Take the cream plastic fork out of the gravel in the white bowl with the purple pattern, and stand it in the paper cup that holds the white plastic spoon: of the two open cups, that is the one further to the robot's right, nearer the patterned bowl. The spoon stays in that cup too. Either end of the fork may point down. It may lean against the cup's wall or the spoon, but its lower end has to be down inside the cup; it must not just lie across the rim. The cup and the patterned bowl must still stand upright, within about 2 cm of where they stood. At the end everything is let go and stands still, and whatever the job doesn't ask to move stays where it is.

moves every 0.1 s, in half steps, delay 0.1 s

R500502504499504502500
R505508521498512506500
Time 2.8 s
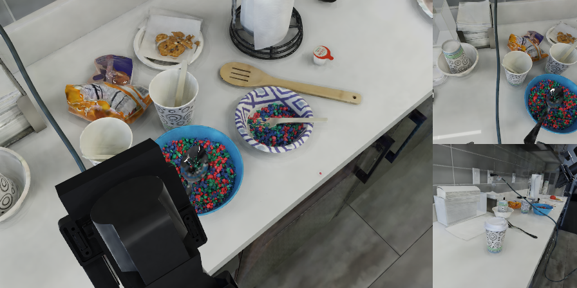C561 R479632292456562565584502554074

R511516547497524514500
R519532575494540523500
R530552603488556532500
R540572622485566541500
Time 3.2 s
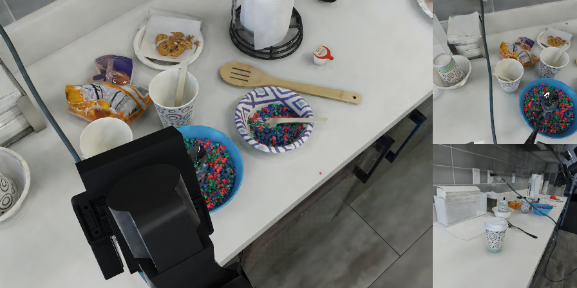C561 R482633300461558572591511541074

R556578636486576550500
R574576645492584557500
R593570647498590563500
R611568643505592568500
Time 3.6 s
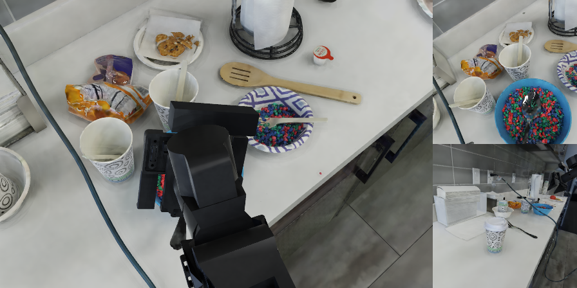C561 R495645321479556580594535501074

R630568633510594572500
R644566619516592572500
R650562602521588570500
R650556583524582567500
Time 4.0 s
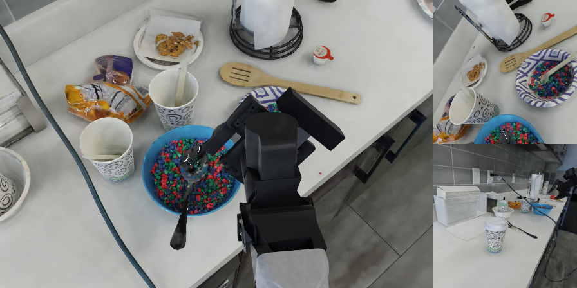C561 R518656339503550587568562462074

R647548565528574562500
R635540545529566555500
R617534530526554546500
R589530518522542538500
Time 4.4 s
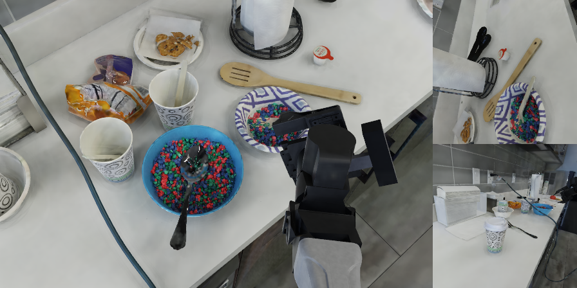C561 R541663347523542588533581452074

R558524511516530527500
R530522505508518518500
R512524502502510511500
R507528498498506506500
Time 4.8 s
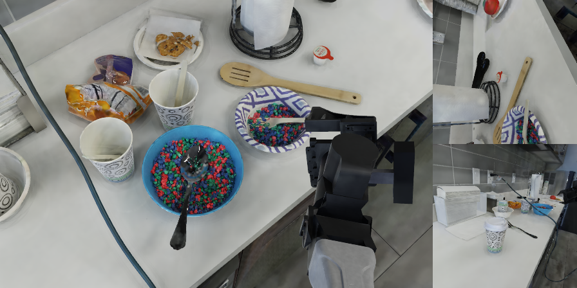C561 R547661349528537589520588457074

R508534496494504504500
R507538494492504504500
R507540494492504504500
R507538494492504504500
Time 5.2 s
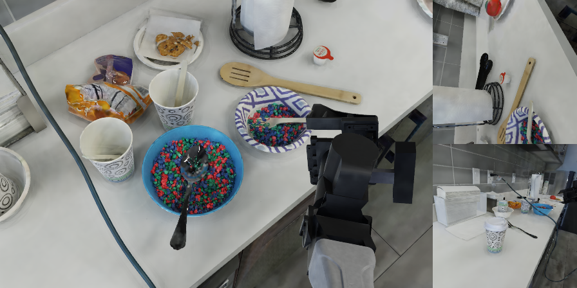C561 R547662349528537588519588457074

R506528496495502502500
R505510498
hold
R500494500
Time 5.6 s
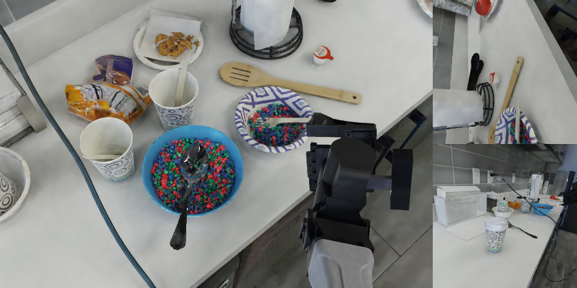C561 R548666348529540587517587454074

R497494501
R497494501
R498496499
R498496499
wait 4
R506516513500500500460
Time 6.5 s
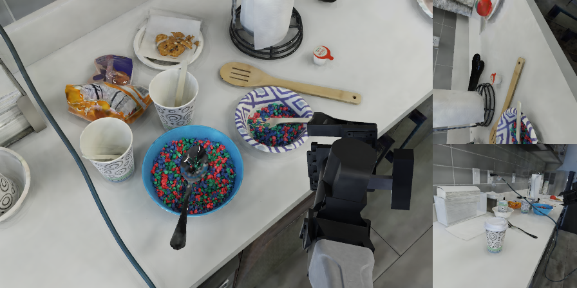C561 R548666348529539587517587455074

R512534526500500500460
R519554546500500500468
R524564556498500499489
R522540551501500498508
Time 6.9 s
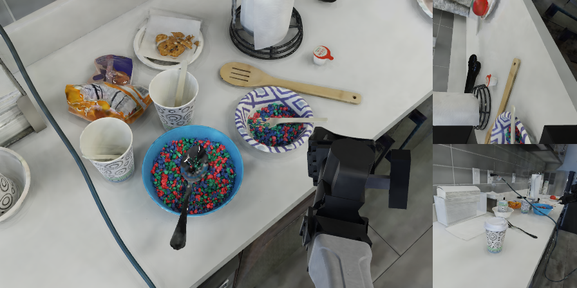C561 R550676352530542586516586452029

R517508553507498498500
R517486553511496498500
R516484555511496498500
R511492538508498496500
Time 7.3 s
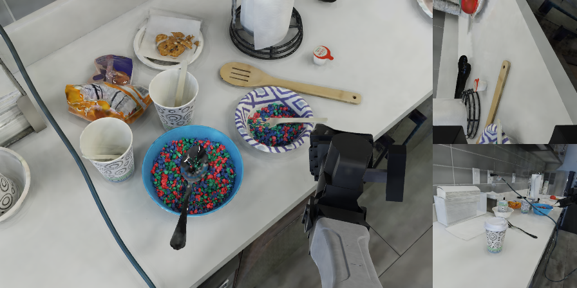C561 R553678358530541586516587453028

R508500531
R504504529
R505502532
R506502530
